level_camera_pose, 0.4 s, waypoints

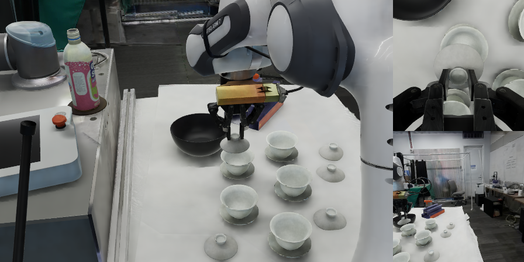R 74 595 884, -1 100 0, 100 0 10, 25. Camera 732, -2 55 83, 100 4 0
R519649471499600500600500510025

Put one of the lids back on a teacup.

R521656474500600500599500512000
